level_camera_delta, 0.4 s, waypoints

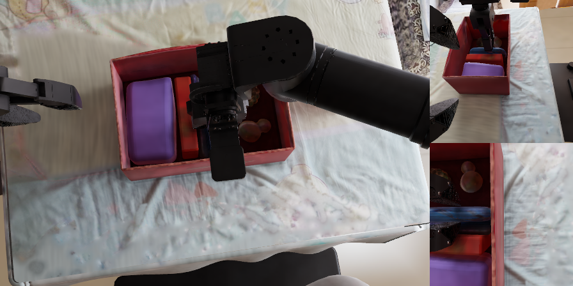R 2 947 222, -2 100 0, -99 -2 -12, 25. L -218 761 194, 49 87 6, -86 50 -10, 75. Camera 1014, 0 98 19, 100 0 0

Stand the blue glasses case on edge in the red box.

R501502501500500500513 L499501500500500500502
